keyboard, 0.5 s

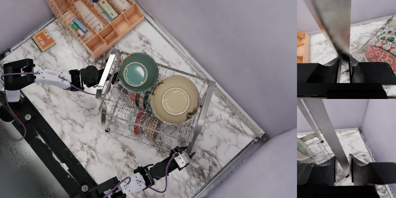R 173 1448 150, 84 8 53, 53 -2 -85, 29. L -104 1450 513, 89 15 42, 42 1 -91, 20. Camera 1592, 0 97 25, 100 0 0

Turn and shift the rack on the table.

R> a12 s10 e4 x12 L> d10 w6 e2 x18
